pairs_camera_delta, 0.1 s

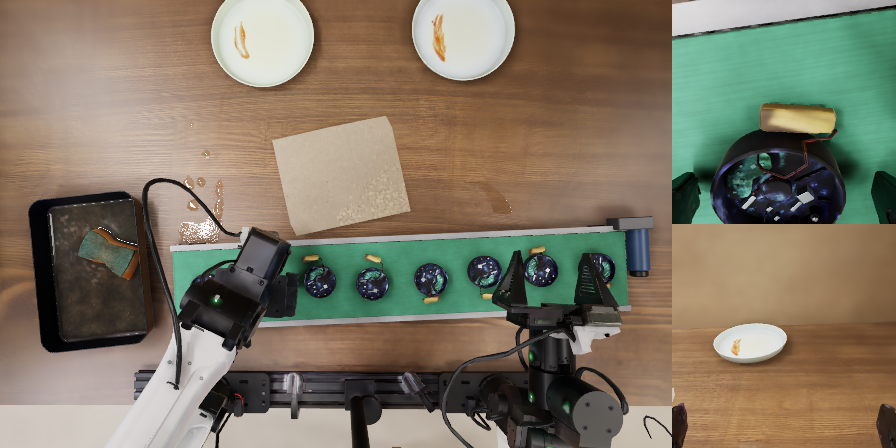R 298 50 562, 4 -100 6, 100 5 1, 94. L -126 109 704, 0 3 100, 100 7 0, 82. Camera 749, 0 -1 -100

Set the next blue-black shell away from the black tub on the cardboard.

R: position x=+0 y=+0 z=+0 | L: grip=-35
